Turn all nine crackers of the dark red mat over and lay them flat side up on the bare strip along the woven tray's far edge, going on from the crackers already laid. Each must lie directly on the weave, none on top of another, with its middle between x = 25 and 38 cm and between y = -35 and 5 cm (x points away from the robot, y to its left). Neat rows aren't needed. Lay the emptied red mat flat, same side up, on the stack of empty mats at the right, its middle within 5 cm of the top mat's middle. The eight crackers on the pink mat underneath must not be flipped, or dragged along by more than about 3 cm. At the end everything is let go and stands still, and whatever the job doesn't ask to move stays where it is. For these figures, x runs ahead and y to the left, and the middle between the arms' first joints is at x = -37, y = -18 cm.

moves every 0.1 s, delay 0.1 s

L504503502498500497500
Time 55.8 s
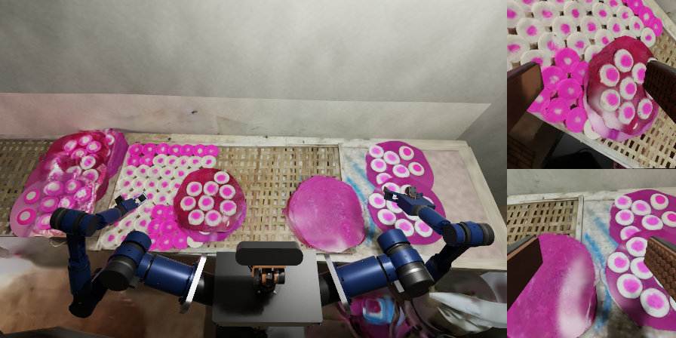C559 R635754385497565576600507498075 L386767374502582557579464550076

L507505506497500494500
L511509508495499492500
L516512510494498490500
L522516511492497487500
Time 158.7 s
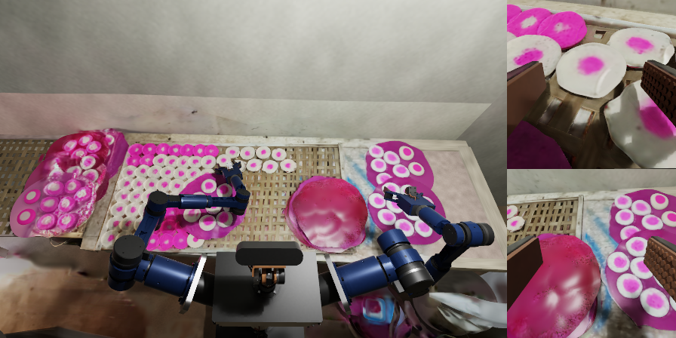C559 R635754385497565576600507498075 L460833465467551580593502537073

L497502503
hold
hold
hold
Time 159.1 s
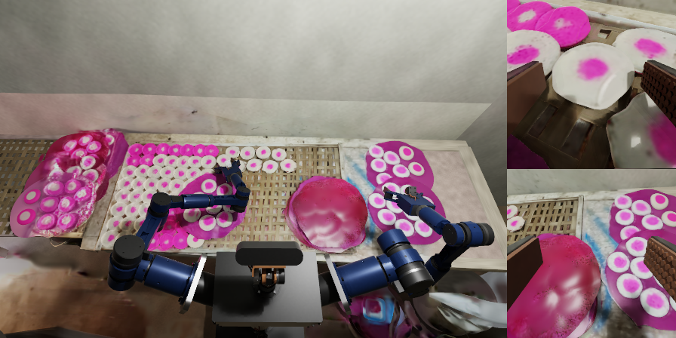C559 R635754385497565576600507498075 L458834467466551579592500540073

L499504505
L498507510501501500500
L497507510
L496506509
L497503506
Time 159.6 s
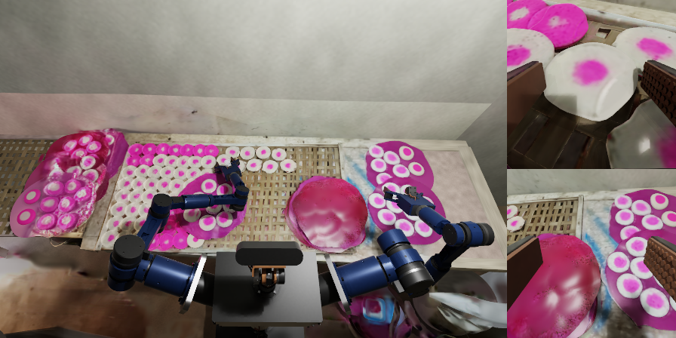C559 R635754385497565576600507498075 L457837470466550580592500539073

L499501503
L500501501500500500472
L500500500500500500472
L500500500500500500481
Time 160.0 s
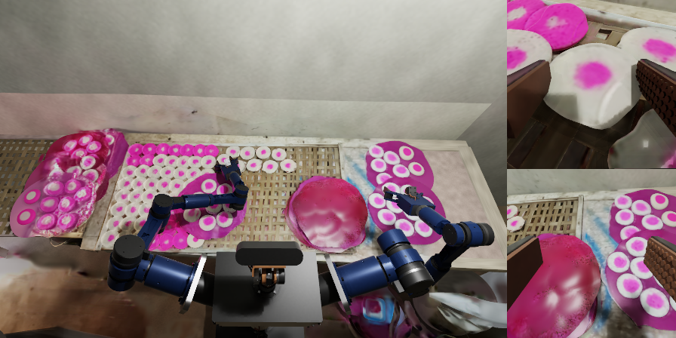C559 R635754385497565576600507498075 L457837472466550580592500539064

L500500500500500500484
L500500500500500500484
L500500500500500500484
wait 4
L500497497
L499495495
L499496490
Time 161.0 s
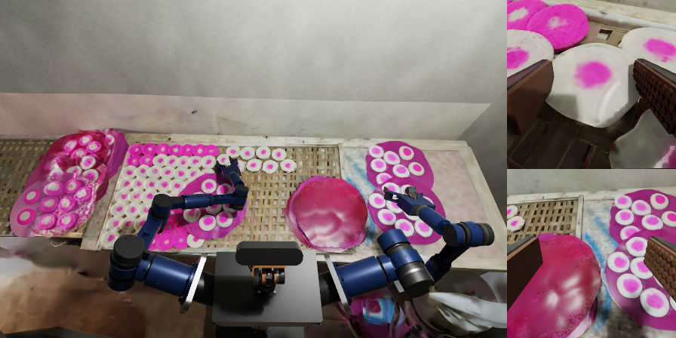C559 R635754385497565576600507498075 L457837471466550580592500539062

L498498485
L499502490
L499505496
L500503499500500500514
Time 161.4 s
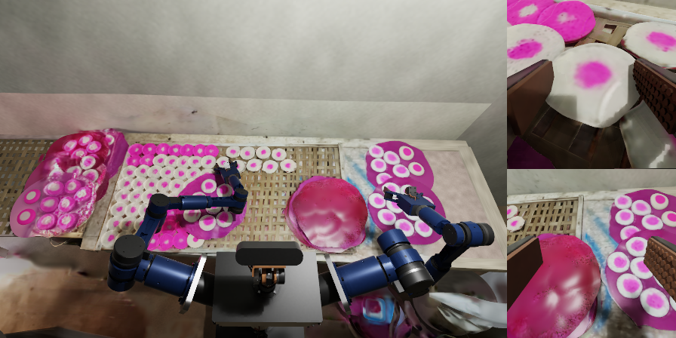C559 R635754385497565576600507498075 L456837466466550580592500539062

L500501500500500500513
L500500500500500500511
hold
hold
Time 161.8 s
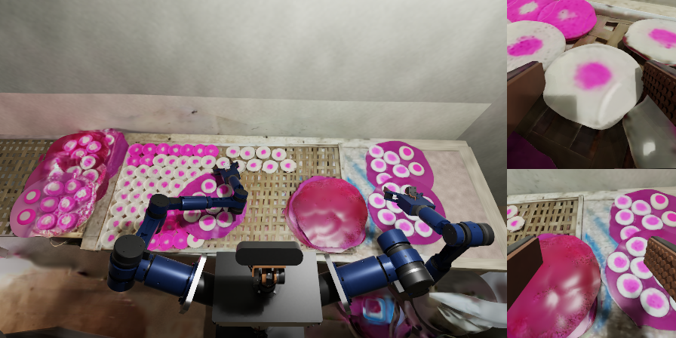C559 R635754385497565576600507498075 L456837466466550580592500539073

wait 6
L501496497
L502492495
L505483490
L507475485
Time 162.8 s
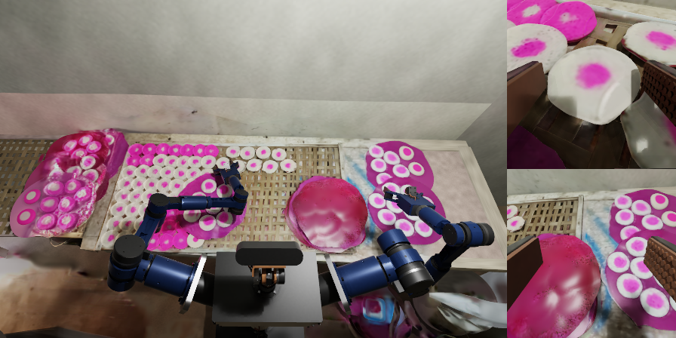C559 R635754385497565576600507498075 L457835464466550580592500539073

L511469478
L513466473
L513470473
L512477474
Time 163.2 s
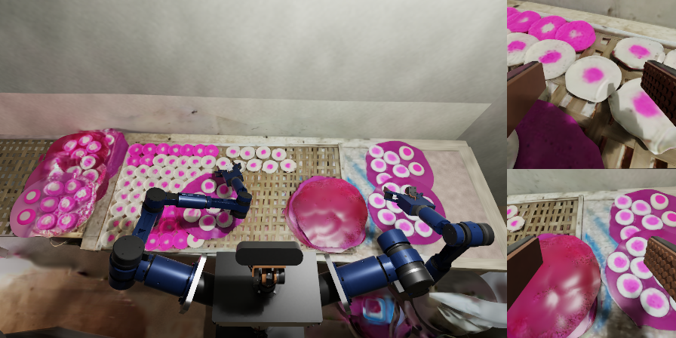C559 R635754385497565576600507498075 L461822454466550580592500539073

L507488485
L502497498
L500500500
hold
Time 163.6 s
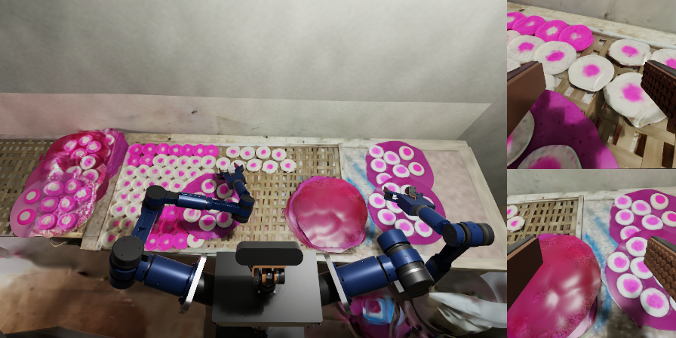C559 R635754385497565576600507498075 L464817449467550580592500539073

hold
hold
hold
hold
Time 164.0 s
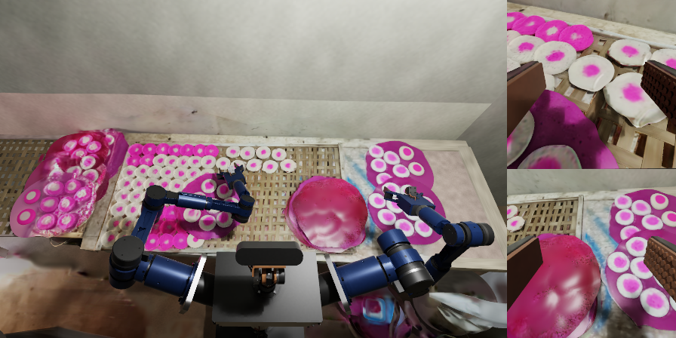C559 R635754385497565576600507498075 L464817449467550580592500539073

hold
hold
hold
hold
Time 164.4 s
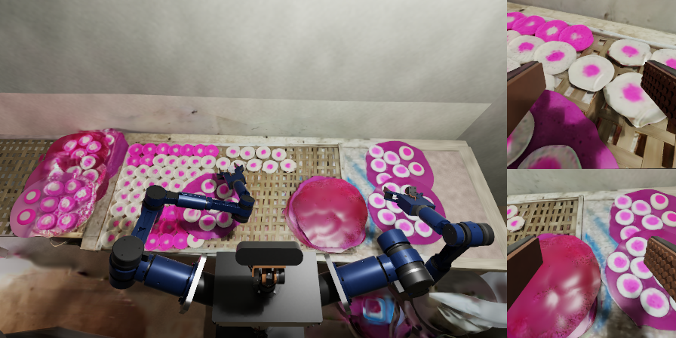C559 R635754385497565576600507498075 L464817449467550580592500539073

hold
hold
hold
hold
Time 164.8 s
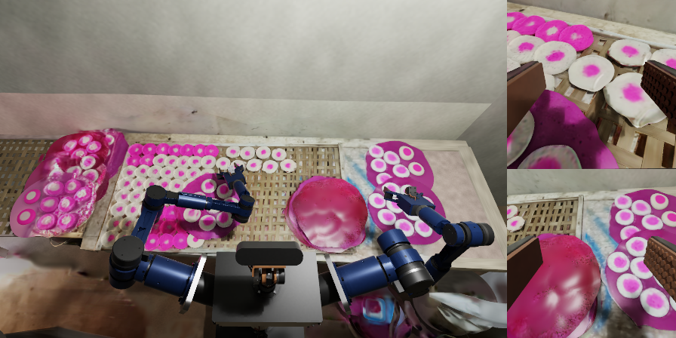C559 R635754385497565576600507498075 L464817449467550580592500539073

done
